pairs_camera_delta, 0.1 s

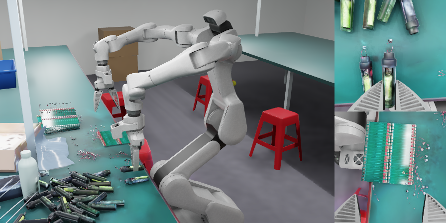R -333 -16 2087, 6 97 22, -91 14 -40, 119. L -138 237 1623, 0 94 34, -28 -33 90, 20. Base. Camera 830, 0 -94 -34

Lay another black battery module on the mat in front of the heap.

R: position x=+0 y=+0 z=+0 rotation rx=+0.1 ry=+0.0 rz=+0.0 | L: position x=+5 y=+10 z=+2 rotation rx=+0.0 ry=-0.7 rz=-0.6 grip=-5 | base forward=+0 left=+0 turn_left=+0.0
